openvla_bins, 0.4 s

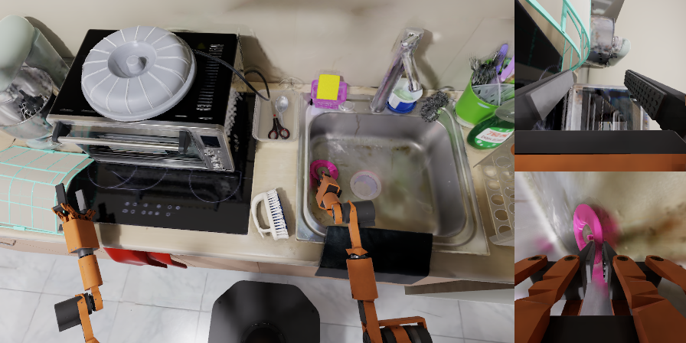R 233 31 1071, 8 -24 97, -31 92 25, 10. L -541 49 848, -40 -87 29, -11 -27 -96, 71. Camera 1037, -4 -41 -91

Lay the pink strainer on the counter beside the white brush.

130 121 108 128 128 128 0 128 128 128 128 128 128 255
